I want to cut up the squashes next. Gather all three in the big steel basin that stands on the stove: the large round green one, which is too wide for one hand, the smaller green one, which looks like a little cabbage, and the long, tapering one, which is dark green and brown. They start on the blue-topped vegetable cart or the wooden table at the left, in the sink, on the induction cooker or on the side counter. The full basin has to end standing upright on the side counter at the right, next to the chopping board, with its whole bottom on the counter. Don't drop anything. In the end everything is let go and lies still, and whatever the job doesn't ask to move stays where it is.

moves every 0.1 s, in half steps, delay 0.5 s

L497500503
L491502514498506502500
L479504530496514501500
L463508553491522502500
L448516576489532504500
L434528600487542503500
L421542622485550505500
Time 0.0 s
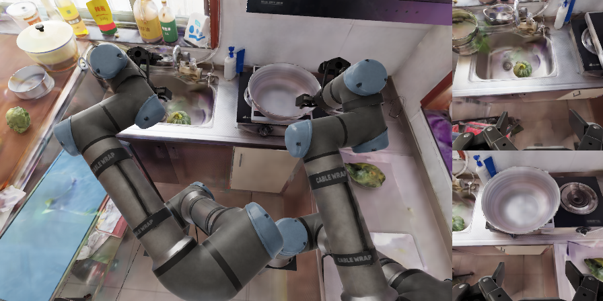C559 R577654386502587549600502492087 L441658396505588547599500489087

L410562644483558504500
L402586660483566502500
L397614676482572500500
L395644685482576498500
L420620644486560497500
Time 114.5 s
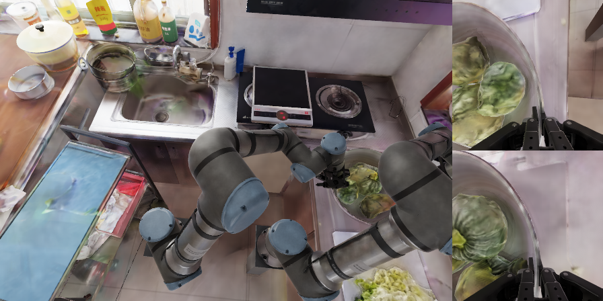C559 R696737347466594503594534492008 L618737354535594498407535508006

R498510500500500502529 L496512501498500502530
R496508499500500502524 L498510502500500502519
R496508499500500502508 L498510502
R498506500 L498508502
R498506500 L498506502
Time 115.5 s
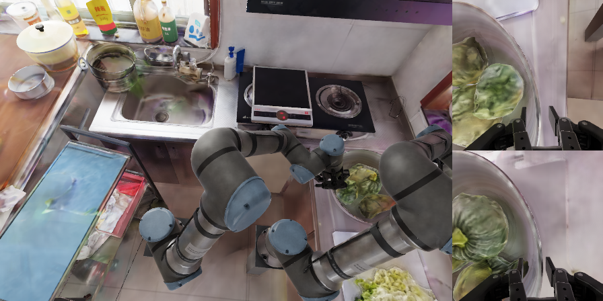C559 R696739347466594503594534492036 L618739354534594497406534508036

R508478500 L494478501
R515458499 L487458501
R518432500500500500540 L483432502500500500540
R523410499500500500540 L479410503500500500540
R518382500500500500540 L483384502500500500540
R515362499500500500540 L489362504500500498540
R508364500500500498540 L493364503500500498537
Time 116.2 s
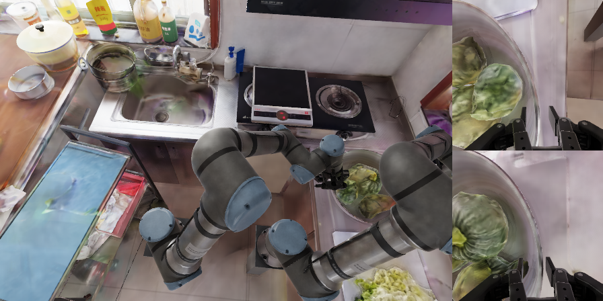C559 R696740347466594503593535492036 L618740354534594497406534508036

R504372501500500498527 L498374502500500498522
R502406500500500498512 L498408502500500498511
R500438500500500498511 L500438500500500500511
R500462500500500500507 L500464500
R500478500 L500480500
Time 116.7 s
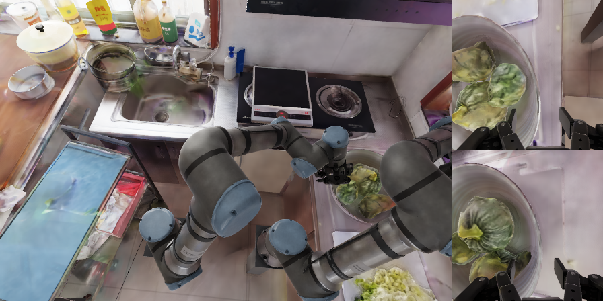C559 R699726347465594503593535492068 L615726354533594497406534508071

R502486500 L500488502
R502490500 L500492502
R502494500 L500494502
L500496502
hold
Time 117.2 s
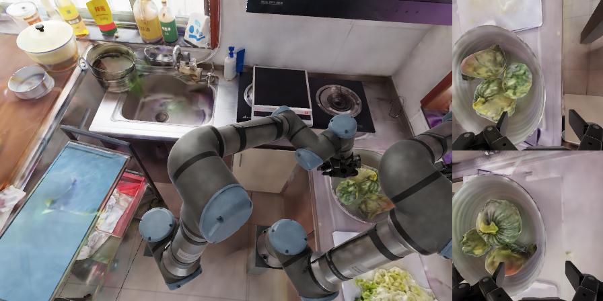C559 R699714347465594503593535492087 L615714354534594497406534508087

hold
hold
hold
hold
hold
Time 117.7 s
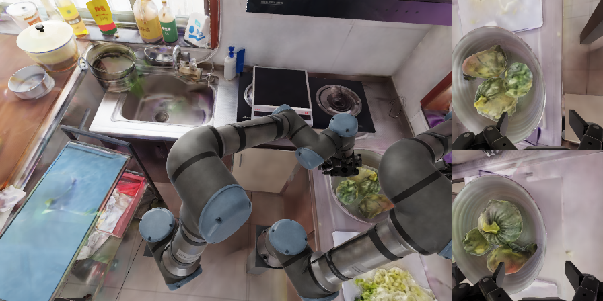C559 R699712347465594503593535492087 L615712354534594497406534508087

hold
hold
hold
hold
hold
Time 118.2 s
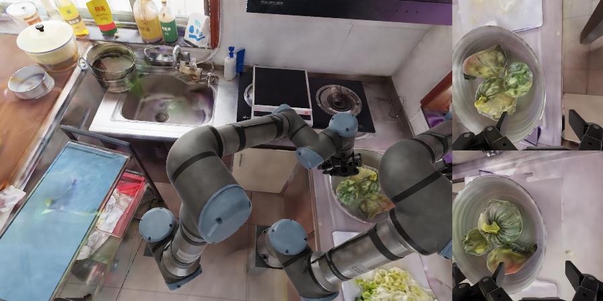C559 R699712347465594503593535492087 L615712354534594497406534508087

hold
hold
hold
hold
hold
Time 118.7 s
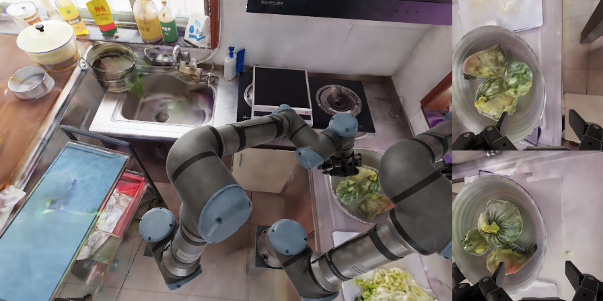C559 R699712347465594503593535492087 L615712354534594497406534508087

done
